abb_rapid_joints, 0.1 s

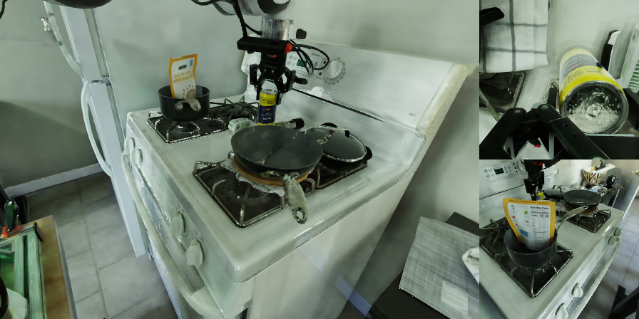R joints 6 40 6 -62 -5 103 -7, 739 118 119, 0 -1 -100, -30 95 -1, 66. Camera 227 -390 341, 53 66 -53, 79 -61 4
MoveAbsJ [5.5,40.1,5.8,-62.5,-4.8,102.5,-7.3], vmax, fine, tool0;
g_MoveTo 66.2;

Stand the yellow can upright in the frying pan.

MoveAbsJ [5.5,39.8,5.8,-62.7,-4.7,102.4,-6.9], vmax, fine, tool0;
g_MoveTo 24.8;
